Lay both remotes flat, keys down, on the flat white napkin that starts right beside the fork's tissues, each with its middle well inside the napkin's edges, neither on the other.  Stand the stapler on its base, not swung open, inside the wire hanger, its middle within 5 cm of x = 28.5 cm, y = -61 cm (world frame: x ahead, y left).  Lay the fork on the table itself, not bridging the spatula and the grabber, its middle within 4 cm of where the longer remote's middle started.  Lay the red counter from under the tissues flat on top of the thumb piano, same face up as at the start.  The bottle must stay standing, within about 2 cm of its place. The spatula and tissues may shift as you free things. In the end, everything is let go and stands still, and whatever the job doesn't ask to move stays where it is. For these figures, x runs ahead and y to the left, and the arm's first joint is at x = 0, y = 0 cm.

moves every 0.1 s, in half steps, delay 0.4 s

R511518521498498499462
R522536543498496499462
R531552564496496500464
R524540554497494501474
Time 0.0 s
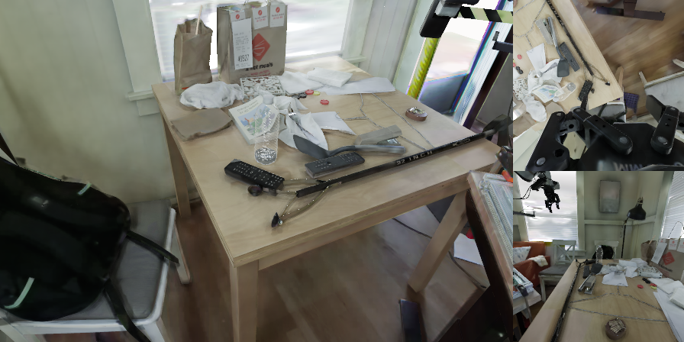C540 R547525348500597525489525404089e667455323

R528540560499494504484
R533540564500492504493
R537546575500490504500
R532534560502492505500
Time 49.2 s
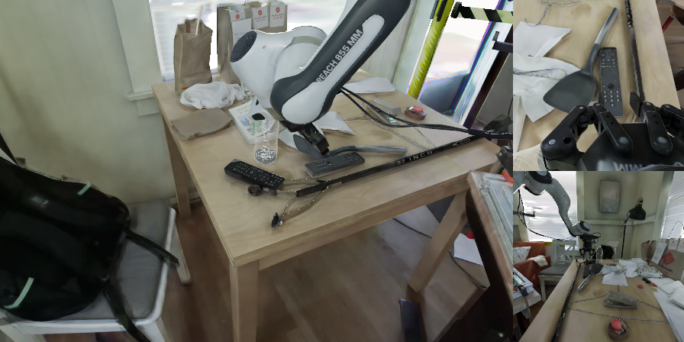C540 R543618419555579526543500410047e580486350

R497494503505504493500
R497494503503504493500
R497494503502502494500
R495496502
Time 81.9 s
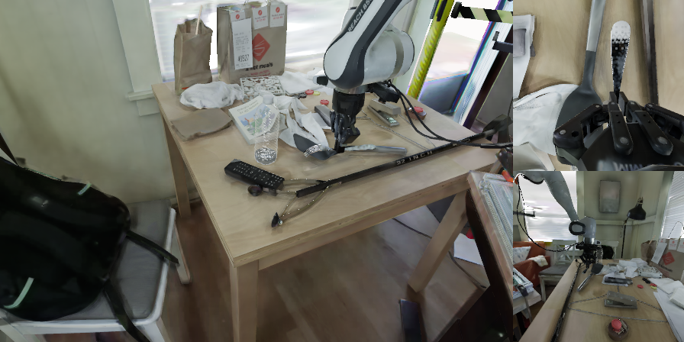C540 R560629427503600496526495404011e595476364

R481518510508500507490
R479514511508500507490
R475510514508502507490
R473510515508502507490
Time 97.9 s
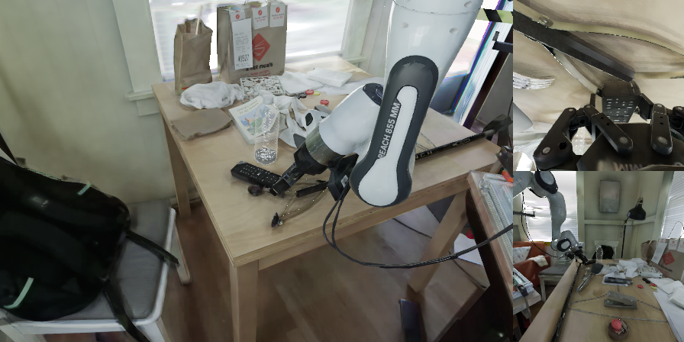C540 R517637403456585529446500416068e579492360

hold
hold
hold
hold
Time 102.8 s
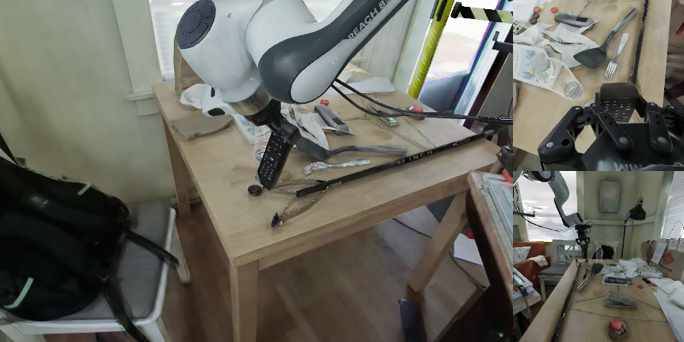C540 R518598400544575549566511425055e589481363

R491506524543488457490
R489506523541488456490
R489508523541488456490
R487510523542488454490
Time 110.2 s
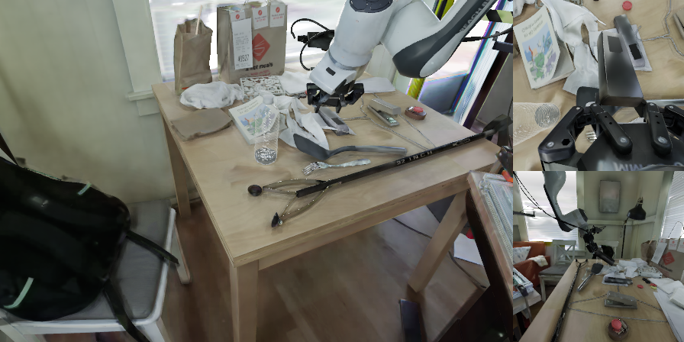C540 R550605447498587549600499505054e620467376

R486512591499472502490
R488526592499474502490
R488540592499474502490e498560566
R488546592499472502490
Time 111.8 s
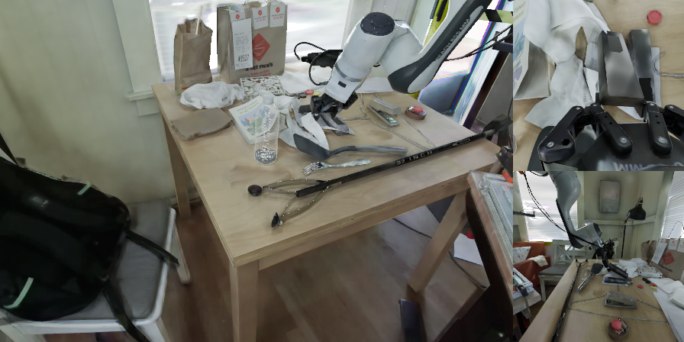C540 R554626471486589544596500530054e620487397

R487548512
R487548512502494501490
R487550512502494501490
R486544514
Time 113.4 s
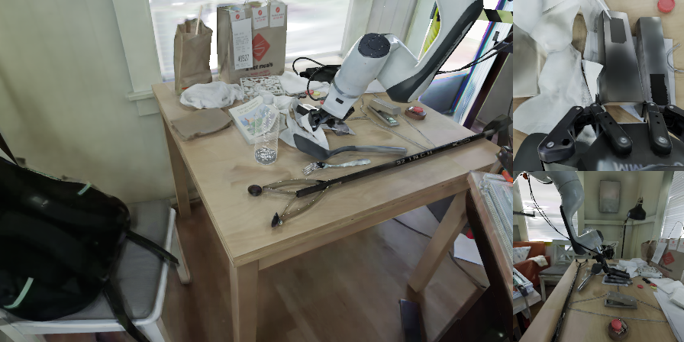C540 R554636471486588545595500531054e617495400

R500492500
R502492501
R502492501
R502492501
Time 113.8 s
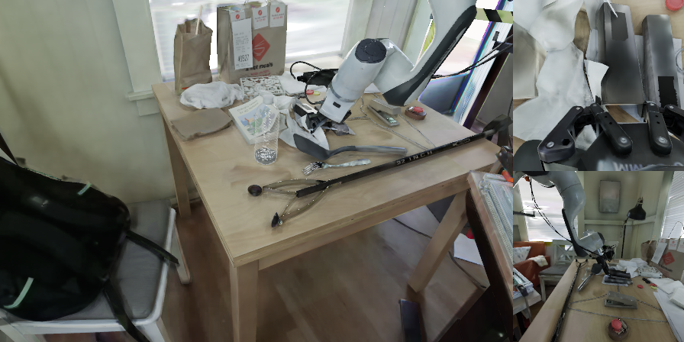C540 R553639472485588545595500532054e616497401

R502492501
R502492501
R502492501
R502492501
R502494501500500500514
R502494501500500500513
R502494501500500500513
R503496499500500500507
R503500497
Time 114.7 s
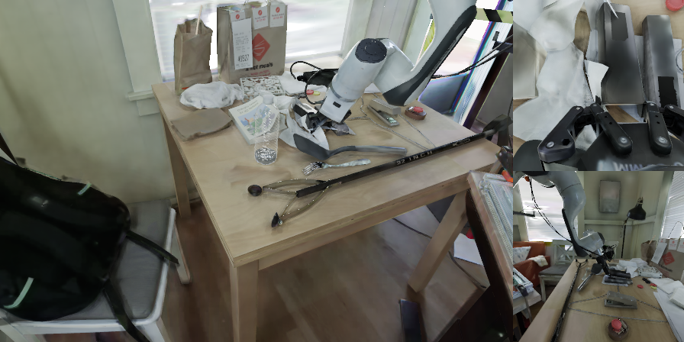C540 R553638472485588545595500532054e616497401

R505504493
R505504493
R505504493
R504504495
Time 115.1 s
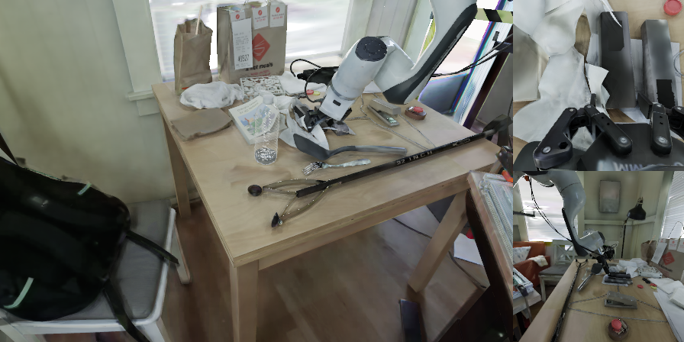C540 R552637473484587546595500532067e617497401

R504502495
R501502496
R501458498
R500412500
R509372493
R521348485
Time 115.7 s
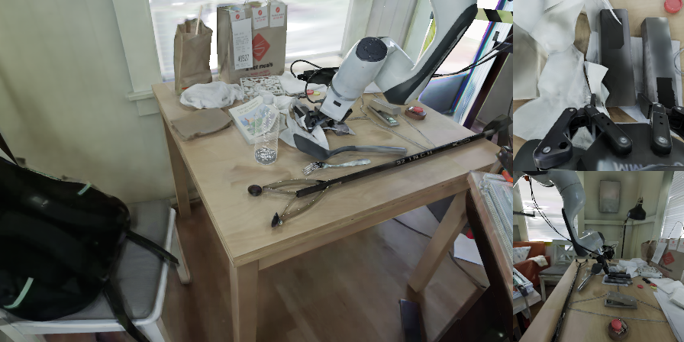C540 R553638472485588545595500532067e617496401

R538342470
R551346458
R546394460
R535440466
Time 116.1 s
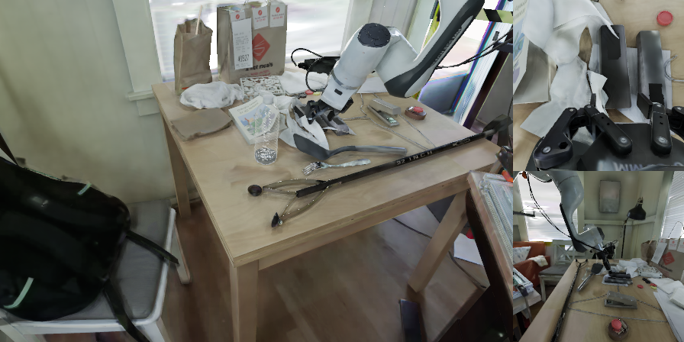C540 R552624473483587546595502532067e620488396

R520478476
R508498484
R500502494
hold
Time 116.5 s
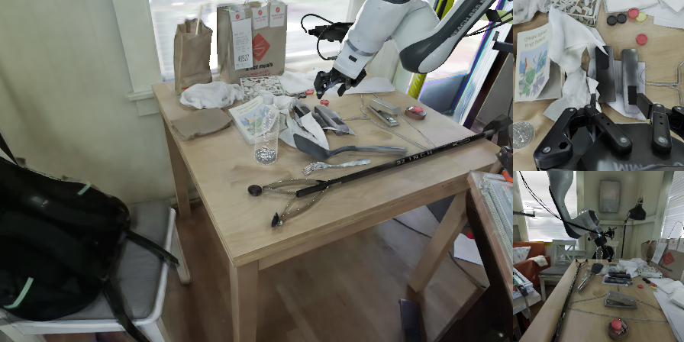C540 R557605470483587547595501532067e625475387

R499498508
R498498510
R499498508
R499498508
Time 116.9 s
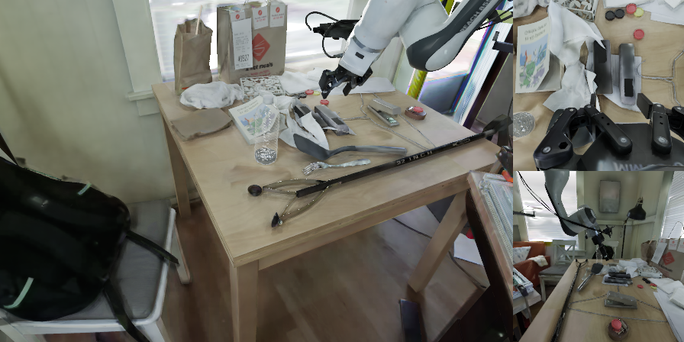C540 R558605467484588545594501533067e627472385

R497498507
R497498507
R497498507
R498500506
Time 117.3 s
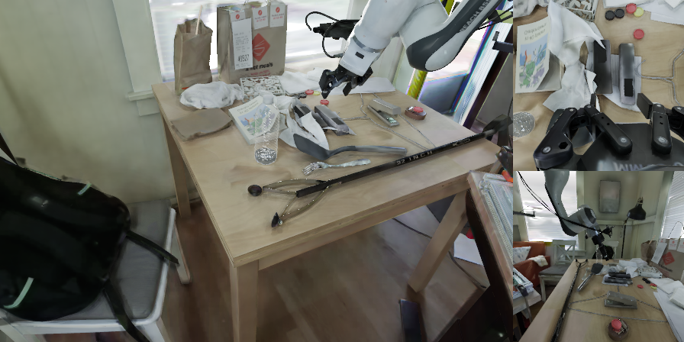C540 R559605467484588545595500533067e627472385

hold
hold
hold
R498504499
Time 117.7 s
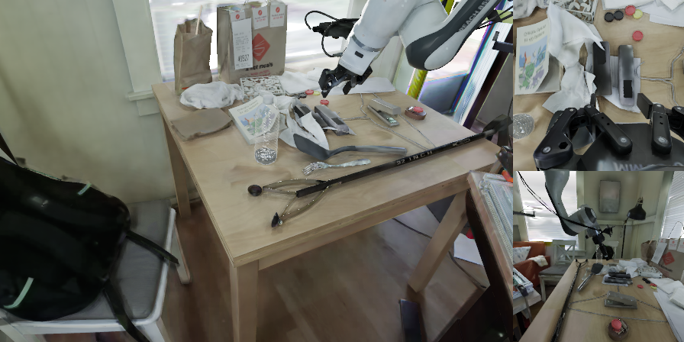C540 R558605468485588545595500532067e627472385

R498504499
hold
hold
hold
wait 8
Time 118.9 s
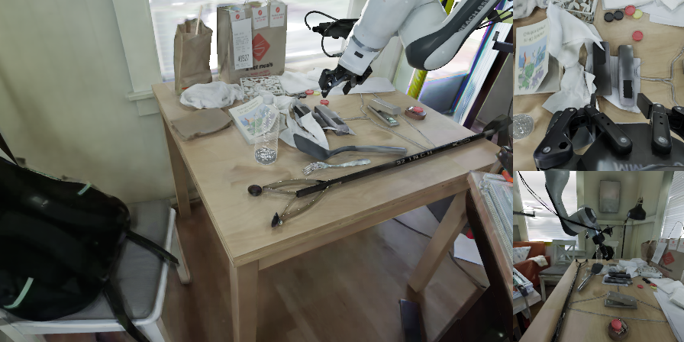C540 R558605468485588545595500532067e627472385

hold
hold
hold
hold
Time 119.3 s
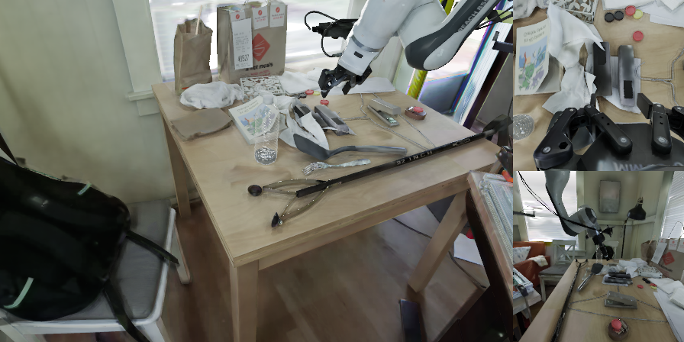C540 R558605468484588545595500532067e627473385

done
